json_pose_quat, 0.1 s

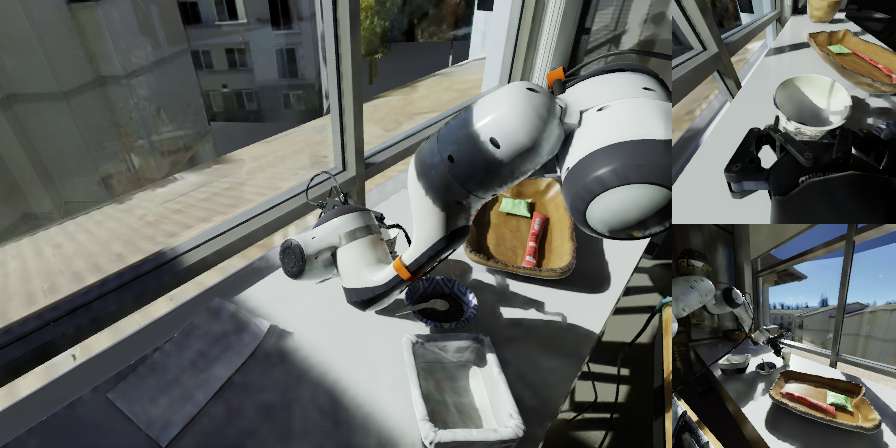R 686 -94 54, -4 -85 -52, -100 5 -1, 78. Camera 333 566 645, 48 -67 -56, -83 -55 -7
{"arm": {"position": [0.686, -0.094, 0.054], "rotation": [0.352, 0.602, -0.632, 0.340], "gripper": 0.078}}

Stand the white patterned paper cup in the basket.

{"arm": {"position": [0.680, -0.093, 0.073], "rotation": [0.352, 0.604, -0.630, 0.337]}}
